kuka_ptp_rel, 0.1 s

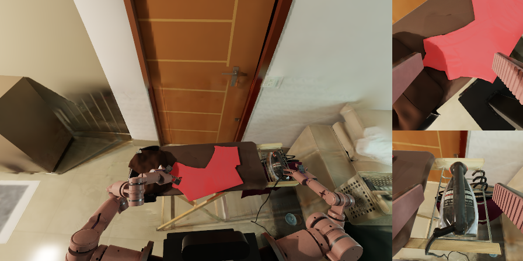R joints -121 71 164 -131 74 79 -15, 438 -559 111, 82 5 -57, 5 -100 0, 81. L joints -134 -85 147 -138 -24 117 -55, 393 140 188, 44 -38 -82, -66 -76 -1, 81. Camera -58 46 1129, 62 -4 -78, -7 -100 -1

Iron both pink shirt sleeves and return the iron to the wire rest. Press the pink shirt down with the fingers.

R: GRIP(80.2)
L: PTP_REL {A1 0.23, A2 0.04, A3 0.17, A4 -0.14, A5 0.21, A6 -0.13, A7 0.01}
L: GRIP(79.3)
